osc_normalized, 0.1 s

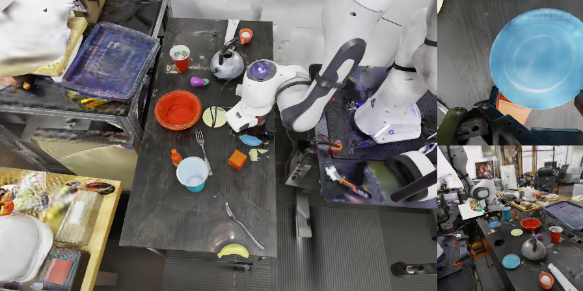R 447 121 77, 0 5 -100, -97 23 2, 83. Camera 524 568 943, 3 -44 -90, -100 -5 -1

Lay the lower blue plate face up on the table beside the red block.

[-0.003, 0.171, -0.007, -0.005, 0.012, -0.094, -0.59]
